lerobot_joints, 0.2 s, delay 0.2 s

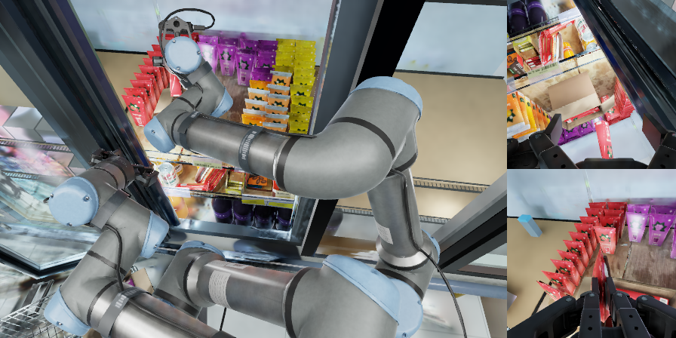R joints -40 -119 -80 -24 65 35, 713 223 331, 75 24 -61, 14 -97 -20, 10. L joints -29 -41 -146 -55 49 -103, 395 319 278, 75 -1 -66, 32 88 35, 87. Camera -102 40 928, 56 -3 -83, -8 -100 -2
{"right_j1.pos": -39.9, "right_j2.pos": -118.6, "right_j3.pos": -79.7, "right_j4.pos": -24.1, "right_j5.pos": 65.1, "right_j6.pos": 35.3, "right_grip.pos": 12, "left_j1.pos": -29.5, "left_j2.pos": -41.4, "left_j3.pos": -145.6, "left_j4.pos": -54.7, "left_j5.pos": 48.8, "left_j6.pos": -102.7, "left_grip.pos": 99}

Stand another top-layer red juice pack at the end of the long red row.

{"right_j1.pos": -40.1, "right_j2.pos": -121.8, "right_j3.pos": -74.1, "right_j4.pos": -27.3, "right_j5.pos": 69.3, "right_j6.pos": 29.5, "right_grip.pos": 0, "left_j1.pos": -29.5, "left_j2.pos": -41.4, "left_j3.pos": -145.6, "left_j4.pos": -54.7, "left_j5.pos": 48.8, "left_j6.pos": -102.7, "left_grip.pos": 100}
